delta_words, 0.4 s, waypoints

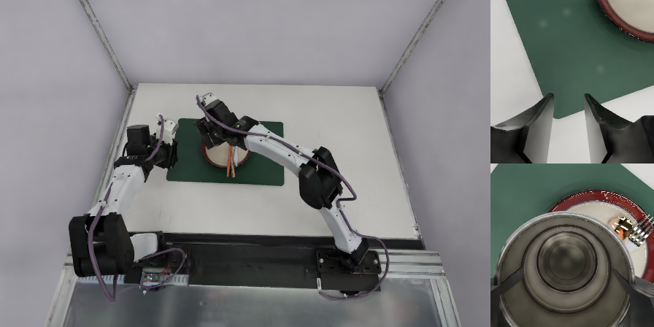R -111 803 563, -43 66 62, 82 0 57, 71. L -259 830 492, 29 67 69, 92 0 -38, 27. Camera 950, -1 87 49, 100 1 0

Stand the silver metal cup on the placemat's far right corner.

R left 1 down 10 away 1 tipright 1 close 10 L close 1
